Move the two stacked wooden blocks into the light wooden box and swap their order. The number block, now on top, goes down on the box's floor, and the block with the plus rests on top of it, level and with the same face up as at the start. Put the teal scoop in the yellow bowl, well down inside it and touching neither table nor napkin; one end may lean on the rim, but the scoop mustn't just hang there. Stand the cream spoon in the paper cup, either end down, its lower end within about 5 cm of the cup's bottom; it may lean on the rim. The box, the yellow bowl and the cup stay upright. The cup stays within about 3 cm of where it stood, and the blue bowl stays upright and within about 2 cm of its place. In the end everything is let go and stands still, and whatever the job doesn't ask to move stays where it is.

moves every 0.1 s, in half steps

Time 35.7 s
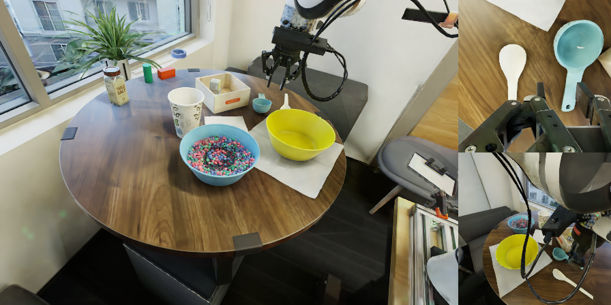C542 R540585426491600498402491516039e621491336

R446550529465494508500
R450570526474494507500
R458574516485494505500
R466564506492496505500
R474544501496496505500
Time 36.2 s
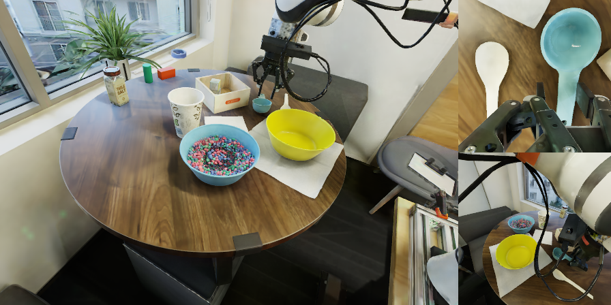C542 R535596429490598485402492517040e614501346

R480528501498496506500
R487520501500496506500
R489518500498498506500
R489518500
R489518500
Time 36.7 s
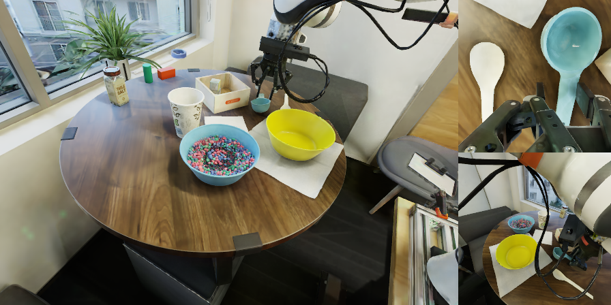C542 R535596430489598485402492517040e613502347

R489518500500498504461
R489518500500498504461
R491518501499498504463
R501520498497498501473
R505498498501498498482
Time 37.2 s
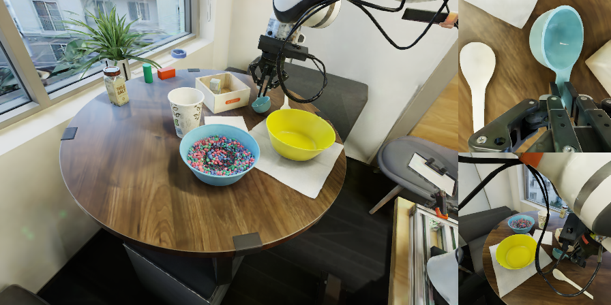C542 R532595430486598485402489516011e613502347

R508474496501496496489
R510448491508496496490
R514424486510494495492
R517404472517494496494
R522390457519494494494
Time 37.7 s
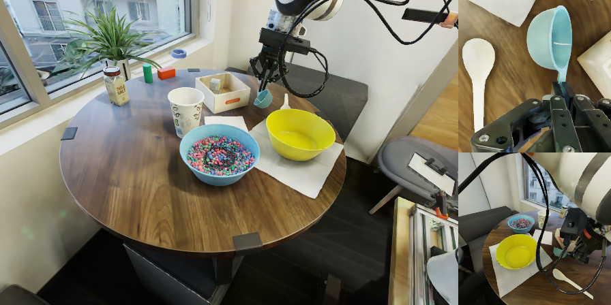C542 R531589430487599489402488513006e615499345

R529394438519496494494
R539404423520500492494
R547420413520500492494
R549432407521502495494
R551446404522502498494
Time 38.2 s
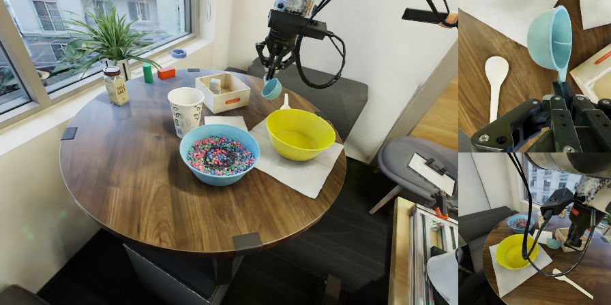C542 R534575419490599498401490508006e622490333

R554456401522502498494
R555464399522502498494
R554468396522502499494
R552472396523500500494
R552476396523500500494
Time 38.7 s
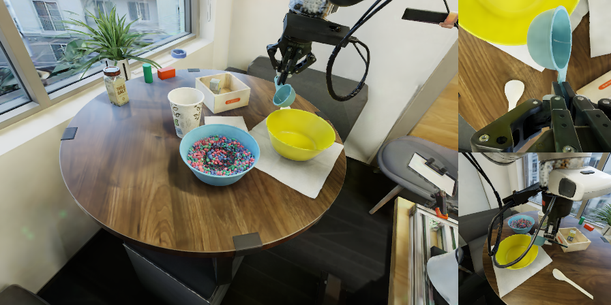C542 R539571403492599508400492505006e633482319

R552480396525500503494
R550482399525500503494
R543484424520502503494
R542486433518502504494
R538488444516502504494
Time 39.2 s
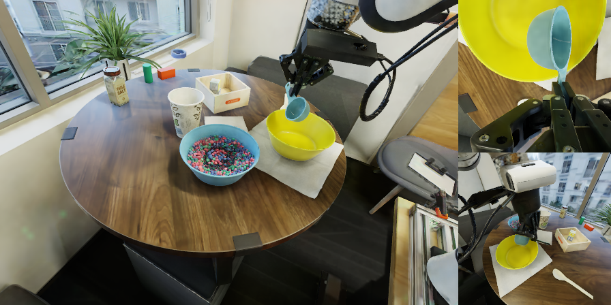C542 R544570388493598517400492502006e644479308

R534490449516502504494
R527490457514502503494
R522492463513502505494
R519494471513504505494
R517496477513504505494
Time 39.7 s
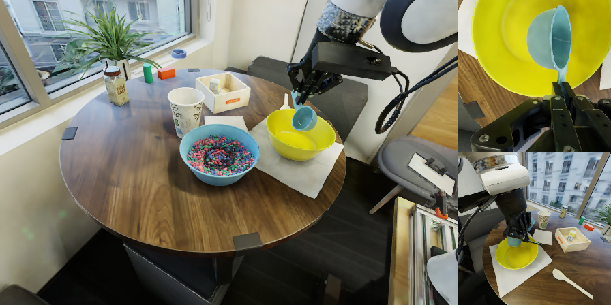C542 R547572382493597522400492501006e649478304

R517496478511504504494
R516496480511502504494
R516494480511502504494
R513494481511502506494
R512490485511502506494
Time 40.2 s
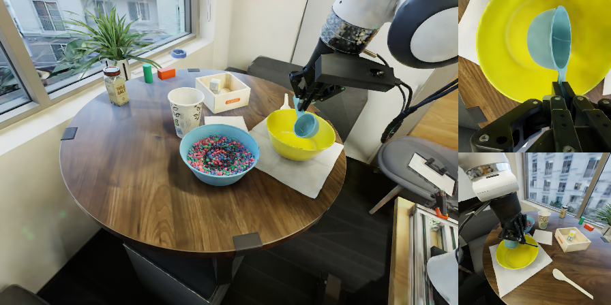C542 R548574379493597524400493500006e651478302

R510486491509502505494
R510482495509504505495
R508482496507504505495
R508482496507504505495
R508482496507504505495
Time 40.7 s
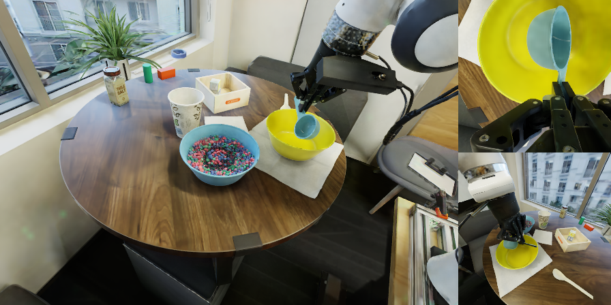C542 R549574378492596526400492500006e652478301

R506484496505502504495
R506488496
R503494497
hold
hold
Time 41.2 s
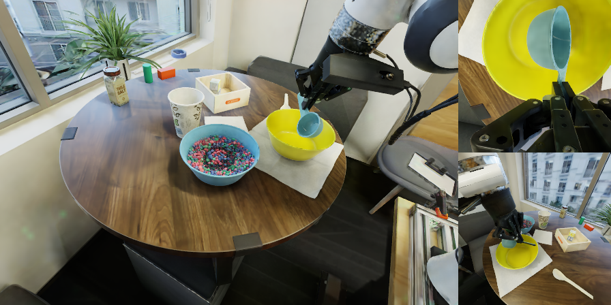C542 R550572377491596528400490501006e654479299

R499504504
R499502504
R497502503
R497502503
R495502502
R495502502
R495502502
R497502503
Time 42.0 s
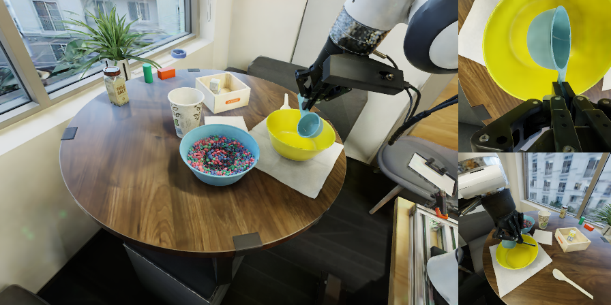C542 R550572377491596528400490501006e654479299

R497500503
R497500503
R497498503
R497496503
R497496501
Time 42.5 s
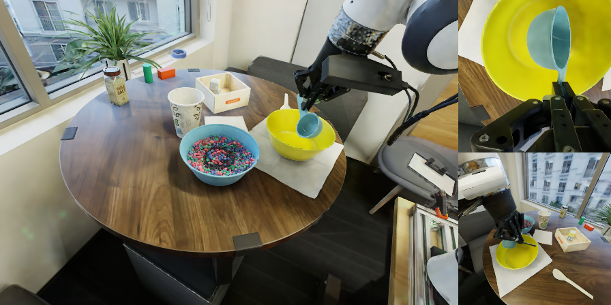C542 R549572378491596527400490501006e654479299

hold
hold
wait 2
R497518497511500500495
R489534494523500500495
R490534492522502499495
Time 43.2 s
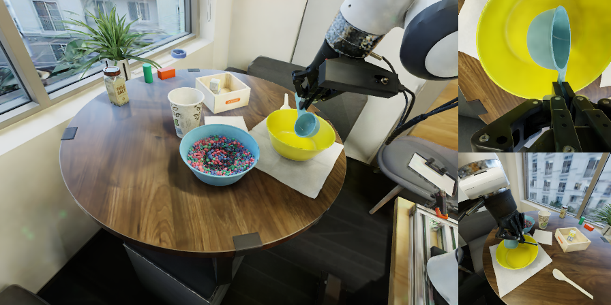C542 R548573378491594533400491499006e653479300

R494544487517502500495
R499542491512504502495
R503538497511504504495
R505536498509504503495
R505532498506504502495
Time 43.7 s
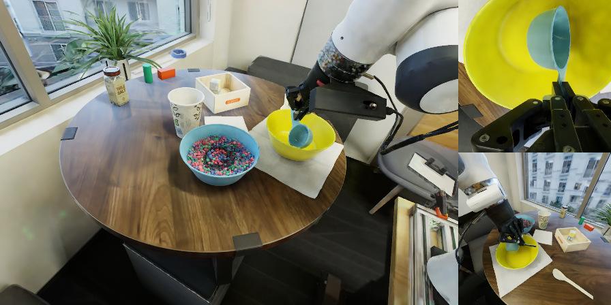C542 R546580377492591540400492498006e650478300

R506528496503504503495
R505526498
R507520498503504503495
R507520498
R508520496
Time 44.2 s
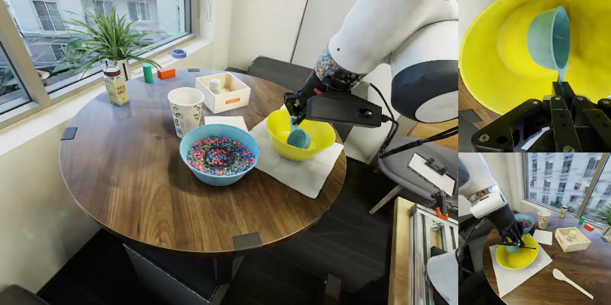C542 R546583377492591540400492498006e649478301

R506516496
R508512496
R508508496
R507506498
R508506496
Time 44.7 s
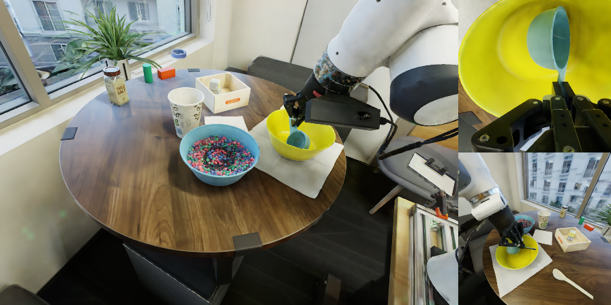C542 R546584377492591541400492498006e648478301

R508506496
R508506496
R505502498
R505498498
R505496498
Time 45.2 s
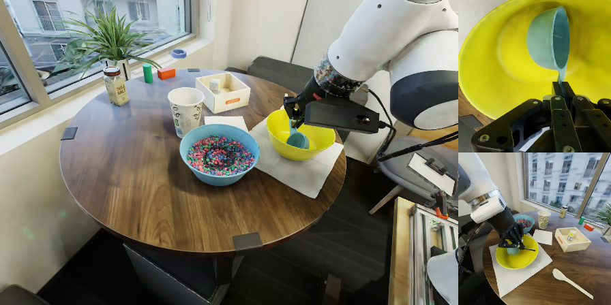C542 R547585377491591541400491500006e648478300

R505496498
R505496498
R503496499
hold
hold
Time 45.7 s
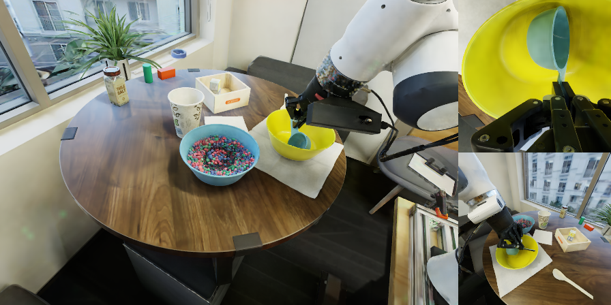C542 R547585377491591541400491500006e649479300

hold
hold
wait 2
R498500499498500499534
R498500499498500499534
R498476499498500499533
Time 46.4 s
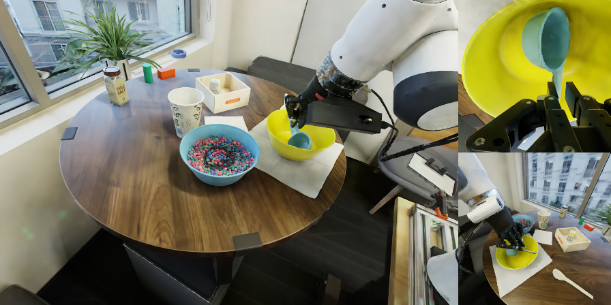C542 R547585377491591542400490500021e649479299

R498452499498500499524
R502444522494502500540
R507446543487504495534
R512464566481506495527
R512484581477506493517
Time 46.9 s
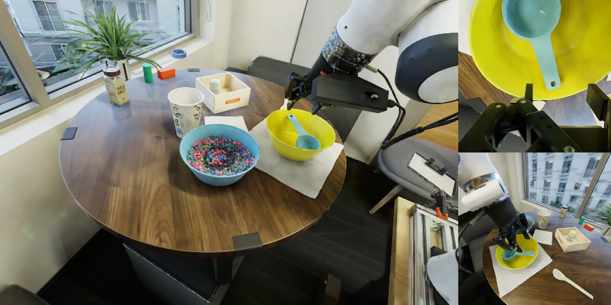C542 R549576383492592539401490503065e651479299

R507502590477506493508
R503514595476506491500
R499522596476506491500
R498524597473506492500
R495524599473504492500
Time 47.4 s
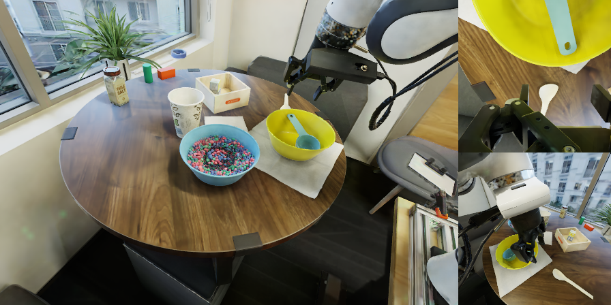C542 R553576399496596528401493510069e645479308

R497522599475504493500
R497522599475504493500
R497524599475506493500
R497524599474506495500
R497524599474504495500
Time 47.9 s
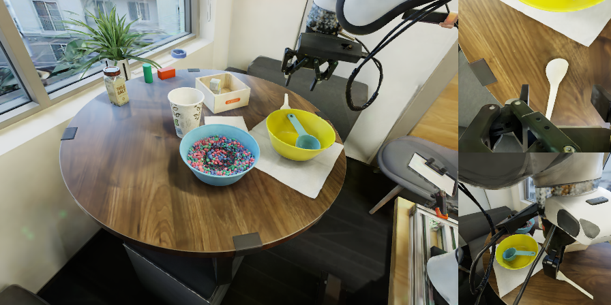C542 R556578415499599516401497516069e636481320

R497524599474504495500
R497526599474504495500
R492524574480502497500
R490526567480500497500
R489526558482500497500
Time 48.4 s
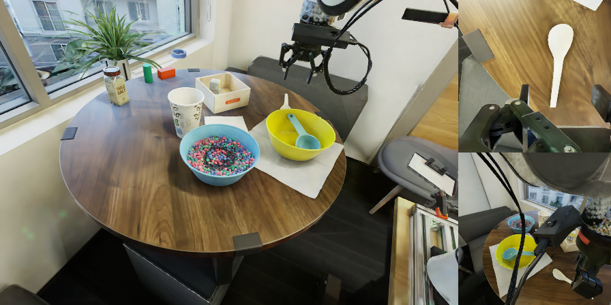C542 R557580429501600506402500519069e628487332

R490524554482500497500
R493522548486500497500
R494524540486500497500
R493528531488498498500
R492528527487498500500
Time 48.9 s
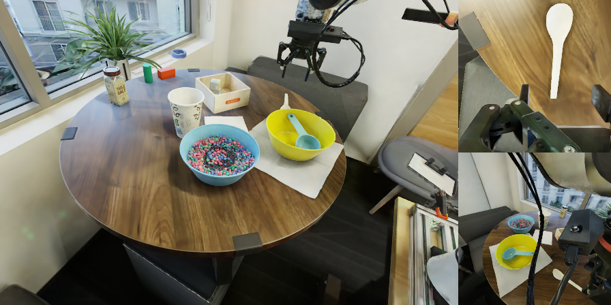C542 R558581436502600500402502521069e624491339

R493528523487498500500
R496528522488498498500
R496528522490498498500
R495526519490498498500
R493524514492498499500
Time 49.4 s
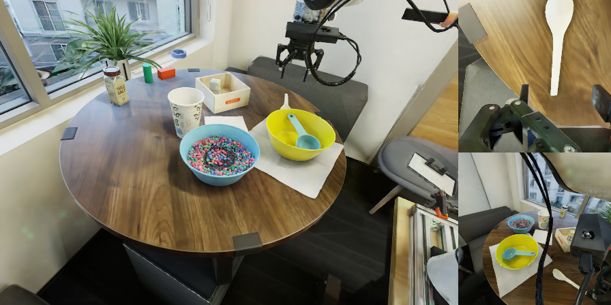C542 R558584439503600497402503521069e622494342

R494520511492498499500
R493518506492498499500
R495516502494498500500
R495516502494498500500
R495516502494498500500
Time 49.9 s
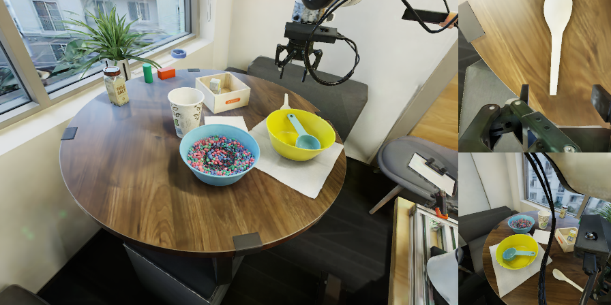C542 R558584440503600496402503522069e621495344

R497514503494498500500
R497512503
R497506503
hold
R499496497
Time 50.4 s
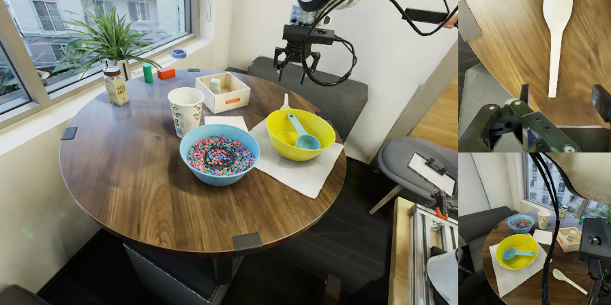C542 R557587441503600493402504521069e620497346

R500496496
R501496496
R501498496
R503498497
R503498497
R503498497
R501498496
R501498496
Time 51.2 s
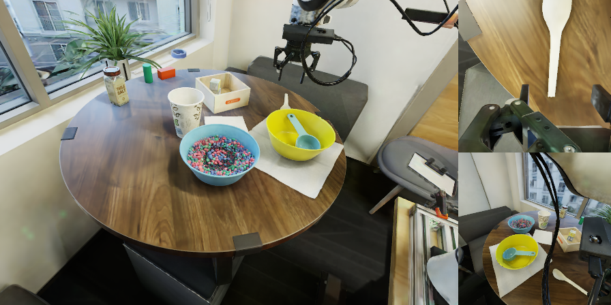C542 R557586441503600494402504521069e619497346

R502518494500500500460
R502540494502502501460
R502560494502502501460
R501576496502502501469
R500572500504502501479
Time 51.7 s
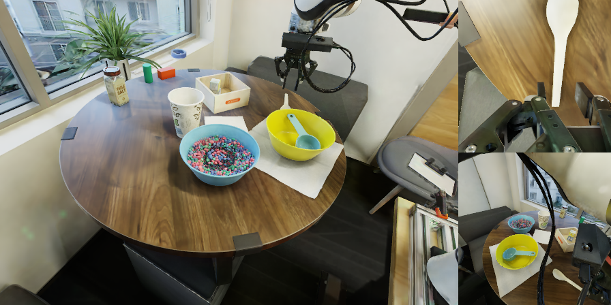C542 R558592439503600492402505521033e619497346

R499564504504502501489
R496548505
R495536507
R493524508
R493518508
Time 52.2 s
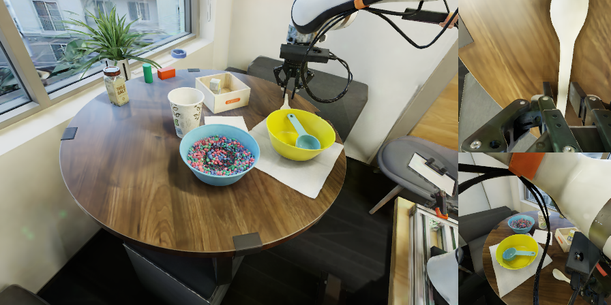C542 R558599439504600492402505521026e618498347

R493514508
R495514509
R495514509
R495514509
R495512507504502501474
R497510503502502501474
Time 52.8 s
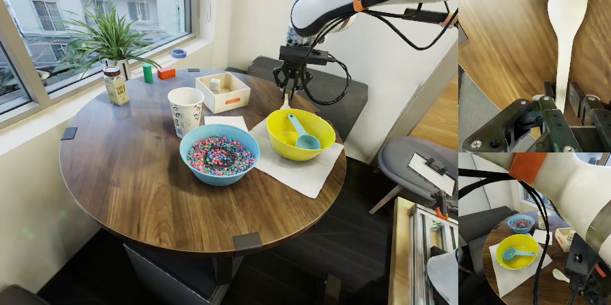C542 R558600440503600494402504521019e618498347

R497504501500502500476
R497500501500502500486
R498474499504502500491
R496448499507500498491
R485424490516498497491
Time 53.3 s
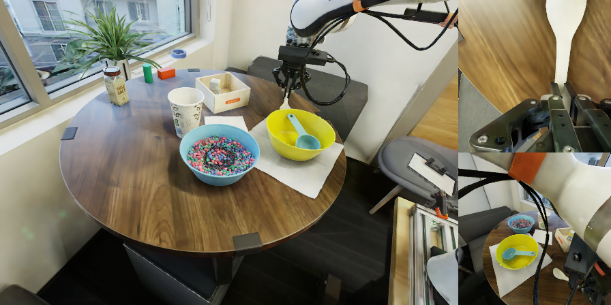C542 R556599440502600496402503522009e618498346

R475406482524498494491
R464404470529498492491
R460410459531496490491
R458422452533496491491
R459430450533496491491
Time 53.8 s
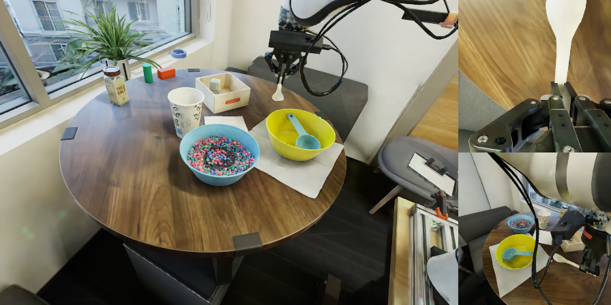C542 R546584435505599513402502520009e619493337

R459436450533498491491
R458440452533498493491
R455440453533496493491
R455442453534496494491
R453442455535496492491
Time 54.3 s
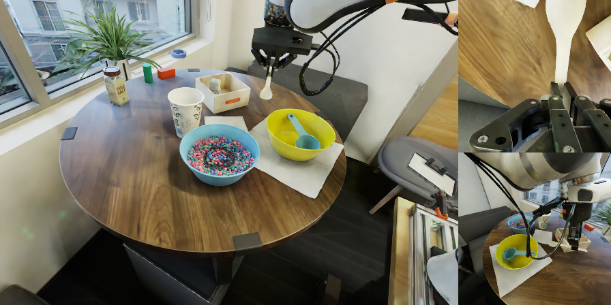C542 R534574427508594532402502519009e619489329

R451442454534498494491
R449442453534498494491
R448442455534498494491
R450440456534498494491
R452438457533498491491
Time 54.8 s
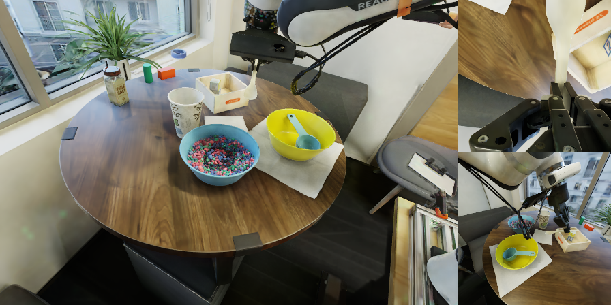C542 R521567417509586551401500517009e617488324

R451436458533498491491
R448432461533500491491
R445430465535500492491
R442430466535502492491
R437434468537502492491
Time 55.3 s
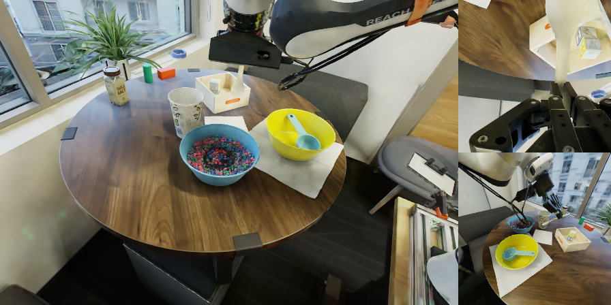C542 R510557407509574567401500514009e614489319

R434436471537502492491
R429438472537502492491
R429438473537502492491
R427438473537502492491
R425438472537502492491
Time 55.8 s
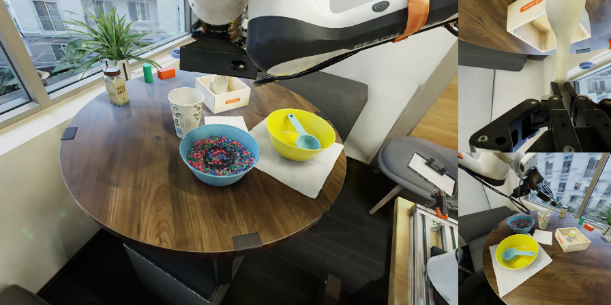C542 R497548399509559580401500511009e606492315

R424440469539502493491
R426444470538504495491
R445456482529504496491
R450464486527506497491
R456466492524506498491
